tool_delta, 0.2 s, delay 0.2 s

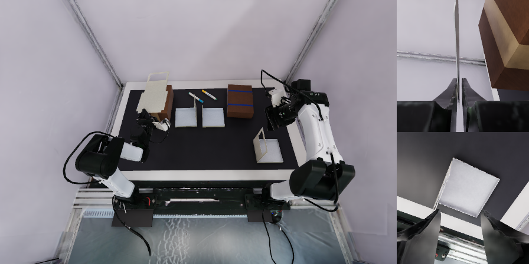R 320 646 396, -17 91 37, 91 0 42, 48. L -295 698 521, 9 0 100, 15 99 -1, 2. Camera 855, -2 87 49, 100 3 0

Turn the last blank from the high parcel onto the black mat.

R500500500500500500501 L534471453487523427498
